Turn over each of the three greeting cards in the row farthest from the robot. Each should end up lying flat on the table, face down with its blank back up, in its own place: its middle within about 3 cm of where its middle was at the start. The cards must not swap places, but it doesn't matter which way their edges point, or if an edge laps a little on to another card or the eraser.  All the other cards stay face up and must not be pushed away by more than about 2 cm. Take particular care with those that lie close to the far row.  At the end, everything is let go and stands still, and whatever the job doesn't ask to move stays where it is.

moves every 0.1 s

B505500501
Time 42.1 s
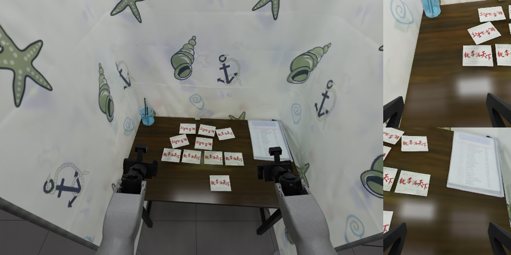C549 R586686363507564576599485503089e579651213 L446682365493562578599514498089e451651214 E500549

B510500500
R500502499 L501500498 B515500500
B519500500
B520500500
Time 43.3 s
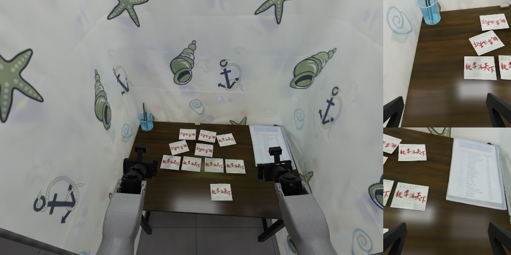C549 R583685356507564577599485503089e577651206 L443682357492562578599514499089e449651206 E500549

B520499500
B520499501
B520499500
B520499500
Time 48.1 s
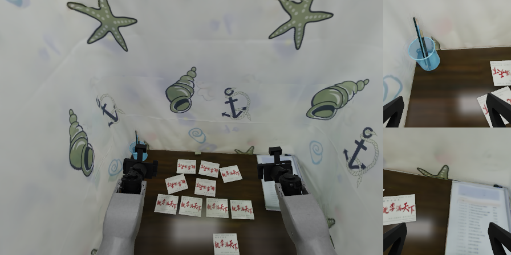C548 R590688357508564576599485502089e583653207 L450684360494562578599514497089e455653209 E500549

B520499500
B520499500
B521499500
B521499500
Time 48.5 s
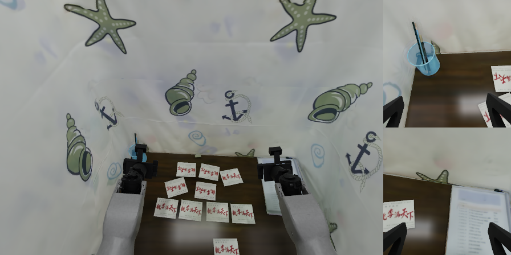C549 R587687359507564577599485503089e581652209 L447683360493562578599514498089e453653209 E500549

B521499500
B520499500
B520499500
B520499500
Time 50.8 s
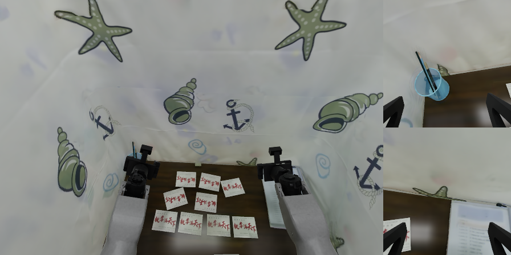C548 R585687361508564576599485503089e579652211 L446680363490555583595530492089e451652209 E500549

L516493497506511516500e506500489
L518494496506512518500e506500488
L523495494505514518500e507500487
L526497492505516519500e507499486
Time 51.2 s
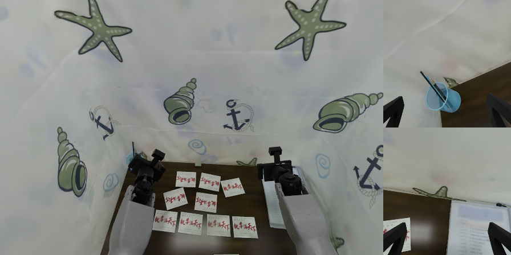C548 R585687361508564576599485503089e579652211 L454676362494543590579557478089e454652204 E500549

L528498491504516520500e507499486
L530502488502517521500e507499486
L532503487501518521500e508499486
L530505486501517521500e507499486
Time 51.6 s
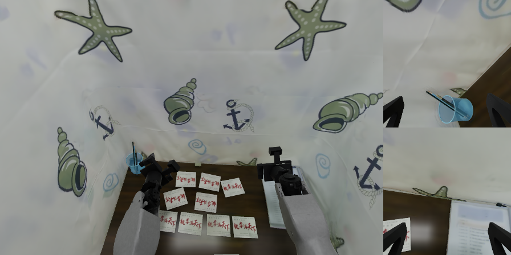C548 R585687361508564576599485503089e579652211 L465676358503540592550579464089e456652200 E500549

L528508484500516520500e507498487
L527511483498516520500e506498487
L524513483497515519500e506498488
L522512484497514517500e506498489
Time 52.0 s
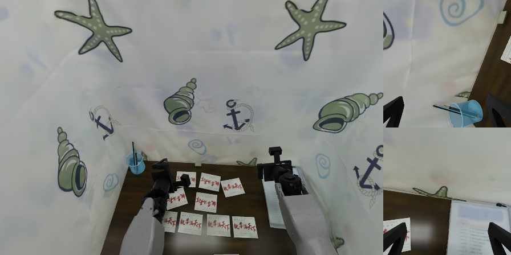C548 R585687361508564576599485503089e579652211 L475680352511544589517588455089e458651195 E500549

L518511485498512515500e505498490
L515511486498510514500e504498491
L511510487497508511500e504499492
L508507490498505508500e503499494
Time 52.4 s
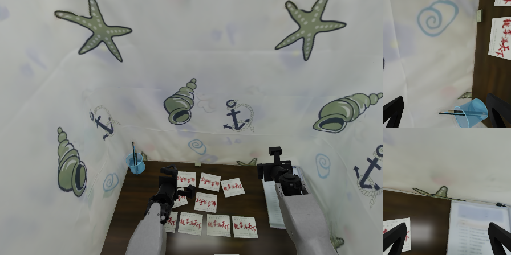C548 R585687361508564576599485503089e579652211 L479684347514549586495587451089e459651192 E500549

L505503495499503504500e502499497
L504502497e501500499
hold
hold
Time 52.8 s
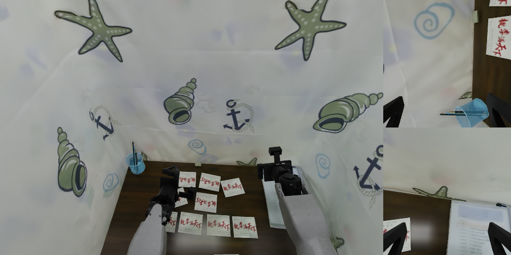C548 R585687361508564576599485502089e578652211 L480685346515550586492587451089e460651192 E500549

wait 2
R497500501e500500501
R490500505500497500500e498500504
R480500510500493500500e496500509
R468499516501489501500e494500515
R456498521501487501500e491500520
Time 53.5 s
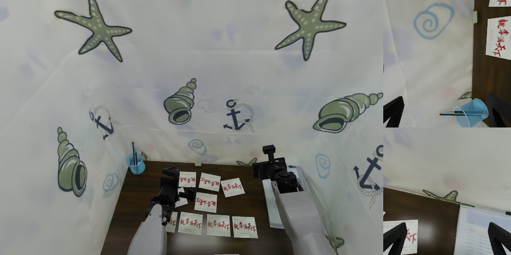C548 R577687364500564577598485513089e577652214 L480685346515550585492587451089e460651192 E500549

R449499523500484500500e490500524
R441498524500481500500e488499528
R437496523500479500500e487498530
R433496521499478499500e487497532
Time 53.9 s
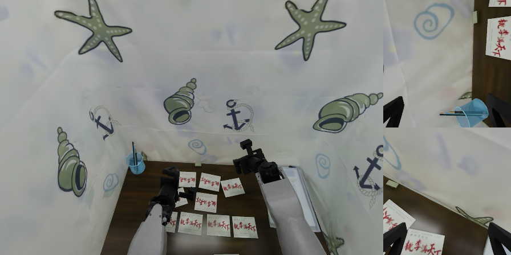C548 R554688372479566572591485540089e573651224 L480685346515550585492587451089e460651192 E500549

R430497517498476498500e486496534
R430496514498475497500e485494536
R433497510497475495500e485493536
R436498505495474494500e485491537
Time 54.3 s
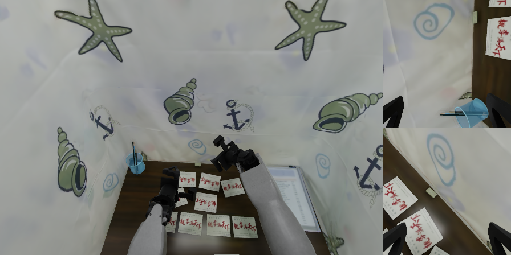C548 R526689375459571557569484570089e568649237 L480685346515550585492587451089e460651192 E500549

R441498501494474493500e485490536
R448497499494476492500e485489535
R455498496494477491500e486488533
R463498494494478490500e487487531
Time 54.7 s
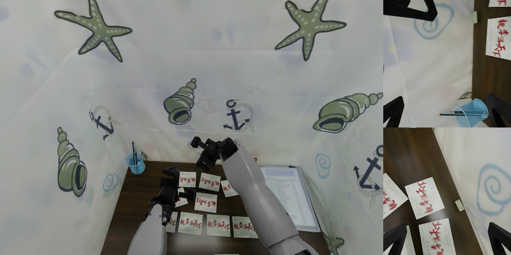C548 R506690372452582533539486591089e563645250 L480685346515550585492587451089e460651192 E500549

R472498493493481489500e488487529
R479498494493483489500e489487526
R484497495494485490500e490488523
R489496496495488491500e491490519
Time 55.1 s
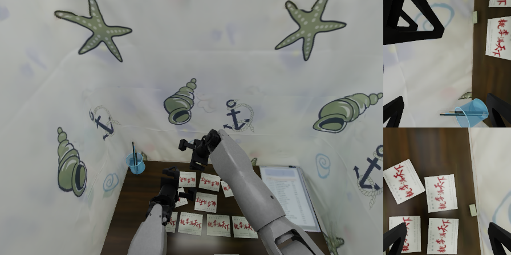C548 R499691368460591514515492598089e559641259 L480685346515550585492587451089e460651192 E500549

R493496496496491492500e493492515
R495497497497493494500e495494511
R497498499498496496500e497496507
Re498498503
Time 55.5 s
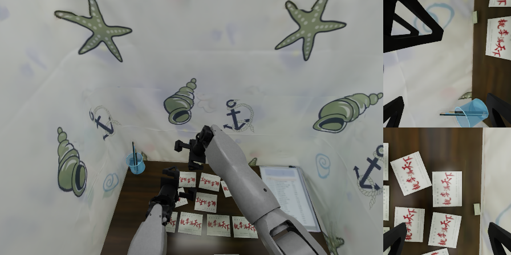C548 R497690367466594507507495600089e557639263 L480685346515550585492587451089e460651192 E500549

hold
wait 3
R499507499e500507499 L500507500e500507500
R499514499e500515499 L499514500e500514500
R500520500e500521499 L499521500e500520500
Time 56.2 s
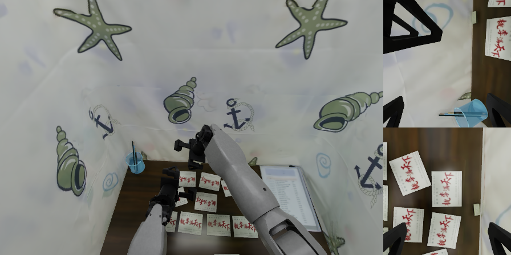C548 R497690367466594507507495600089e557639264 L481685346515550586492587451089e460652192 E500549

R500523500e500523499 L499524500e500522500
R499523500e500523499 L499524500e500523500
R499523499e500523499 L500524500e500523500
R500523500e501523499 L500523500e500523500
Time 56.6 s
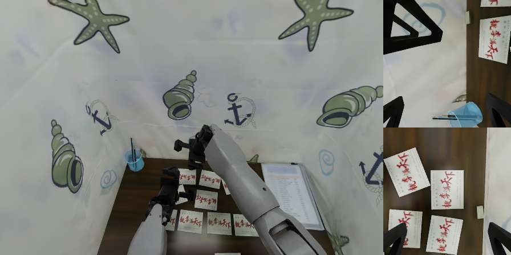C549 R500693364466594507506495600089e560641260 L484688343515550586492587451089e464654188 E500549

R500523500e501523499 L499523500e500523500
R500523500e501523499 L499524500e500523500
R500523499e501524499 L499524500e500523500
R500523500e501524499 L499524500e500523500
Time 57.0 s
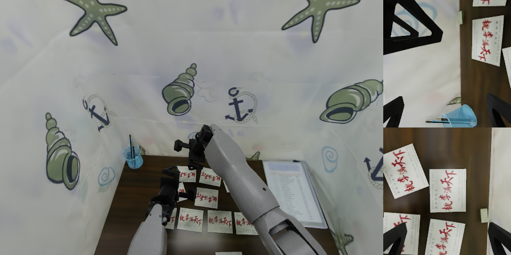C549 R498693364466594507506495600089e558641261 L481688343515550586492587451089e461654188 E500549

R500523500e500523499 L499524500e500523500
R500523500e500523499 L499524500e500523500
R500523500e501523499 L499523500e500523500
R500523500e501523499 L499523500e500523500
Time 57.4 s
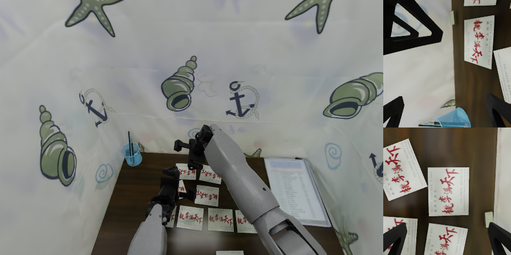C549 R498691365466594507506495600089e558639261 L482686344515550586492587451089e461652189 E500549

R500523500e501523499 L499524500e500523500
R500523500e501523499 L499524500e500523500
R501523500e501523499 L499524500e500523500
R501523500e500523499 L499524500e500523500
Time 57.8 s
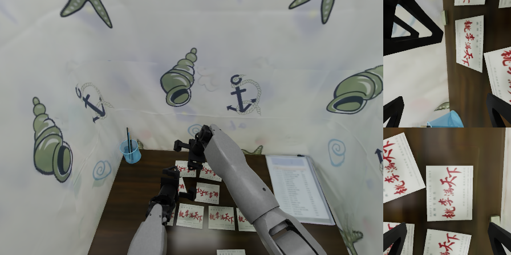C549 R498693365466594507506495600089e558641261 L482688344515550585492587451089e461654189 E500549

R500523500e500523499 L499524500e500523500
R500523500e500523499 L500523500e500523500
R501523500e501523499 L500523500e500523500
R501517500e501517499 L500517500e500517500
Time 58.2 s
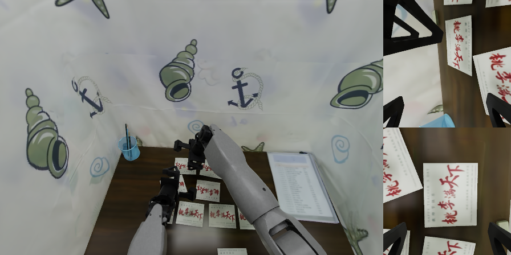C548 R500691366466594506505495600089e562639264 L484686345514550586493587451089e466652190 E500549

R500511500e500511499 L500511500e500511500
R500506501e500507500 L499506500e500507500
R501504501e501506500 L499505500e500506500
R500504501e501507500 L499505500e500507500
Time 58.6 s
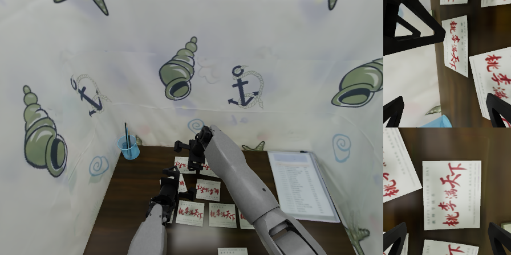C549 R497693365467594507506495600089e557640262 L480687344515550586492587451089e460653190 E500549

R500504501e500507500 L500505500e500507500
R500504501e500506500 L500505500e500505500
R500504501e501506500 L500505500e500506500
R500504501e501507500 L499504500e500506500
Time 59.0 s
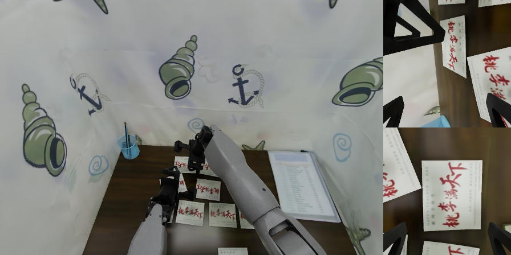C549 R497693365467594506506495600089e557640262 L480687344515550586492587451089e460653190 E500549

R500504501e501507499 L500505500e500506500
R500503500e500505499 L500505500e500505500
R500503500e500505499 L500505500e500505500
R500504500e501506499 L499504501e500506500
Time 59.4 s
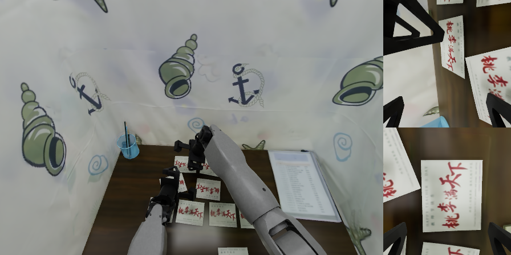C549 R498691364467594507507495600089e558639261 L481686343515550586492587451089e461652189 E500549

R500504501e501507500 L499505500e500507500
R500505501e501507500 L500505500e500507500
R500504500e500506499 L500504500e500505500
R500503500e500505499 L499503500e500504500
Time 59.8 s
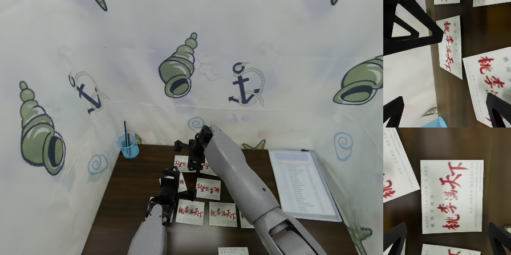C549 R497691364467594507507495600089e558639261 L481686343515550585492587451089e461652189 E500549

R501502501e501505499 L499502500e500504500
R500502501e501504500 Le500504500
Re501505499 Le500504500
Re501505499 Le500504500
hold
L500502500
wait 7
R498508502501499500500 L499508503500500501460
R497514503 L499512505500499501460
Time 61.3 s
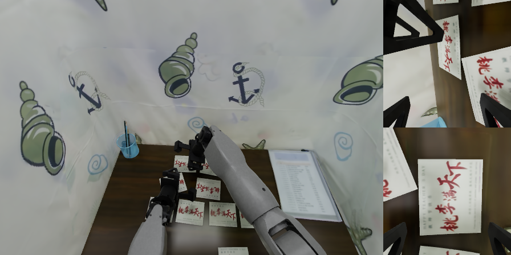C549 R498693365467594508506494600089e557639261 L481688343515550585492587451065e461652189 E500549

R496516503 L498515504500499500460
R495511502500499501500 L500508505500500500467
R496506501e505499506 L500507504500500500483e492503506
R498504501e508499505 L499506505500500500495e491503506
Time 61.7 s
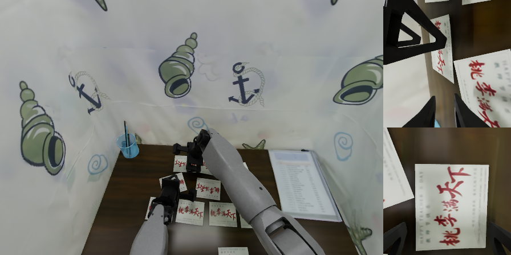C549 R494697365465593507504494600089e556638262 L482691345514550585492587451020e461652191 E500549

R503504502 L499508504
R505505503 L497508504
R504506501 L498508504
R502506501 L498507504
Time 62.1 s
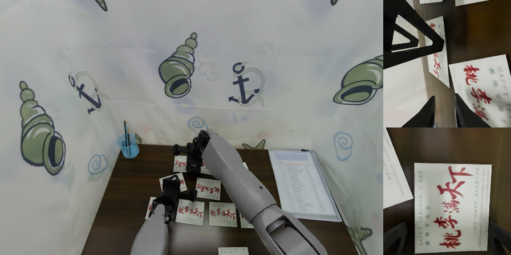C549 R495698365466594507504494600089e557638263 L482694345515550585492587451021e459652192 E500549

R502504501 L498504503
R501502500e505500503 L498501502
Re505500503 L498500502
R504501503 L498500502
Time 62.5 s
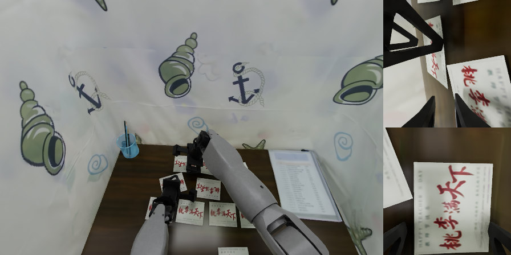C549 R495699365465594507504494600089e559638263 L482695346515550585492586450021e459652192 E500549

R502501501 L498500502
L498500501
L498501501
hold
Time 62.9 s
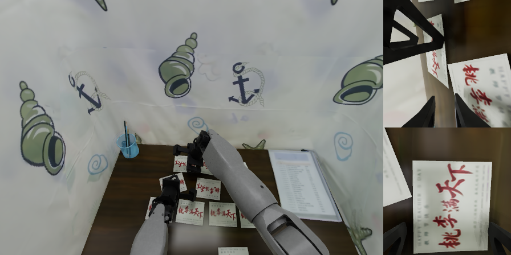C549 R496699365466594507504494600089e559638263 L481695346514550585492587451021e459652193 E500549

hold
hold
hold
R499504500
R499507501
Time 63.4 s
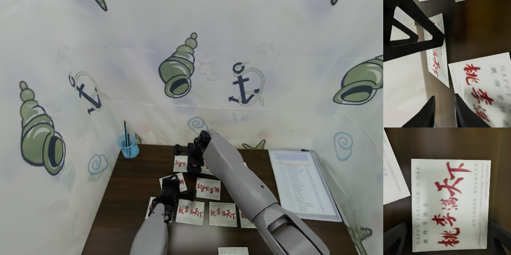C549 R496699366466594507505494600089e559638263 L481695346514550585492587451021e459652193 E500549

R499508501
R499508500
R497506501
R496507502
